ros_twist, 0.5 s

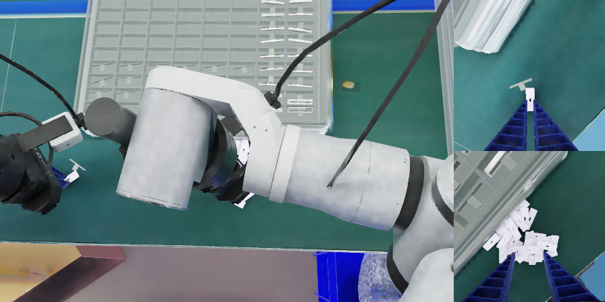R 311 -144 41, 14 -14 -98, -71 -70 0, 44. L 300 122 13, 12 -17 -98, -81 -59 0, 11. Camera 171 -204 715, 25 9 -97, 3 -100 -8

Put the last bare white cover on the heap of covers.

right_twist: {linear: {x: 0.000, y: -0.001, z: 0.001}, angular: {x: -0.01, y: 0.00, z: 0.00}}
right_gripper: {position: 0.042}
left_twist: {linear: {x: 0.000, y: -0.001, z: 0.001}, angular: {x: 0.00, y: 0.01, z: -0.01}}
left_gripper: {position: 0.005}
